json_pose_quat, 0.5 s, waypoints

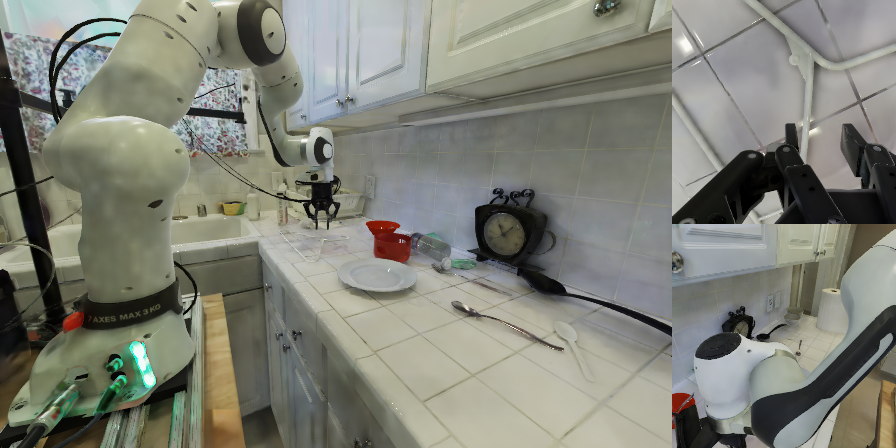R 495 423 72, 0 -1 -100, 90 -45 0, 33. Camera 114 -493 319, 42 88 -23, 90 -43 1
{"arm": {"position": [0.495, 0.423, 0.072], "rotation": [0.004, 0.850, 0.527, -0.004], "gripper": 0.033}}

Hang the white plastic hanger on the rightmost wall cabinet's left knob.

{"arm": {"position": [0.499, 0.430, 0.013], "rotation": [0.002, 0.857, 0.516, 0.000], "gripper": 0.034}}
